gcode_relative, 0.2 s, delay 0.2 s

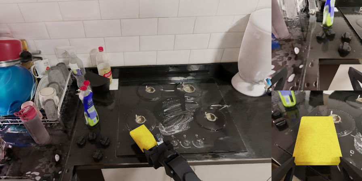R 446 -28 69, 76 47 -45, 53 -85 -1, 69. L 316 321 88, 94 1 -34, 1 -100 0, 99. Camera -18 25 854, 72 1 -69, -1 -100 -3

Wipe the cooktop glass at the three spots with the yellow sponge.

T1 G91 G1 X0.9 Y9.3 Z-15.1 A0.0 B-0.4 C-0.1 S62.9
